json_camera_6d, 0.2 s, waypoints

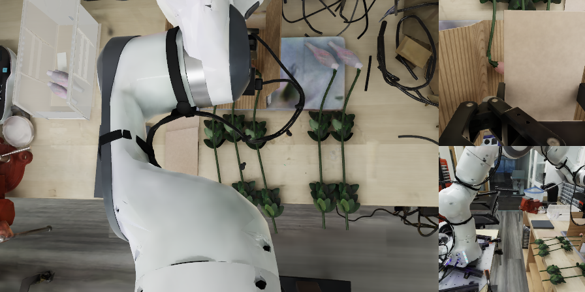R 4 -169 713, 13 5 99, -99 -4 13, 80. Camera 865, -15 -12 -98
{"arm": {"position": [0.004, -0.169, 0.713], "rotation": [-0.045, 0.998, -0.042, -0.991, -0.039, 0.128], "gripper": 0.080}}

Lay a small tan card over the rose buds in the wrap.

{"arm": {"position": [0.020, -0.194, 0.767], "rotation": [-0.035, 0.998, -0.044, -0.988, -0.028, 0.153], "gripper": 0.077}}
